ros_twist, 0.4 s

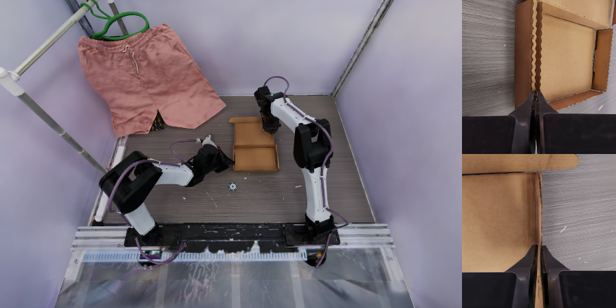R 460 -198 59, 33 -25 -91, -3 -97 25, 1. L 305 -1 47, 65 -52 -56, 2 -72 70, 0. Camera -116 -7 855, 49 1 -87, -1 -100 -1

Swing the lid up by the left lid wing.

right_twist: {linear: {x: -0.017, y: 0.001, z: 0.038}, angular: {x: 0.01, y: -0.54, z: -0.01}}
right_gripper: {position: 0.000}
left_twist: {linear: {x: -0.001, y: 0.000, z: 0.000}, angular: {x: 0.00, y: 0.00, z: 0.00}}
left_gripper: {position: 0.000}
